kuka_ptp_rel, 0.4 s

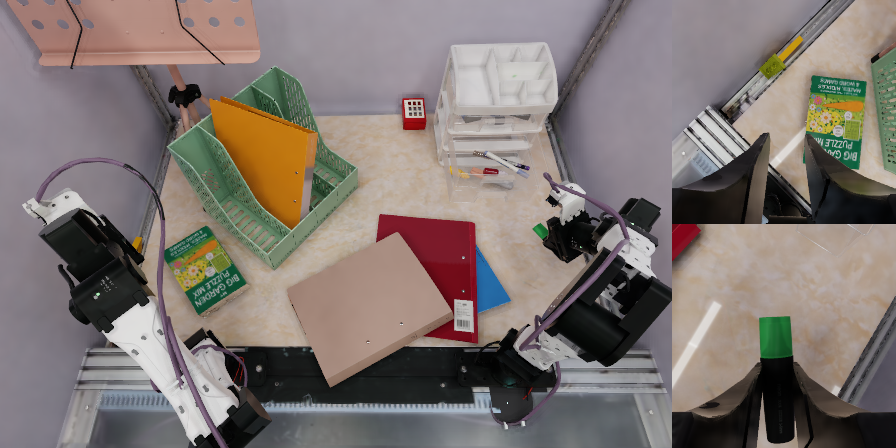R joints -43 82 47 -33 -42 -67, 275 -438 87, 67 29 -69, 50 -86 12, 27. L joints 43 41 67 -61 -2 -1, 139 440 288, 58 57 -58, 70 -71 0, 30. Camera -169 13 937, 50 4 -87, 1 -100 -4

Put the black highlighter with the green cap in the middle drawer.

R: PTP_REL {A1 8.52, A2 7.34, A3 21.57, A4 -11.23, A5 1.33, A6 5.01}
R: GRIP(11.8)
L: GRIP(29.5)
